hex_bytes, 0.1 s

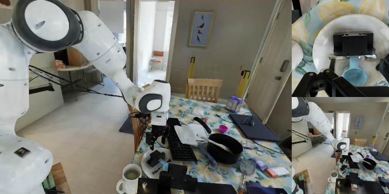R 91 533 565, 3 100 -8, 80 2 60, 72. Camera 655, 2 41 91, 100 -6 0

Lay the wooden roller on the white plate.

76D7B87A784875A88E3A4
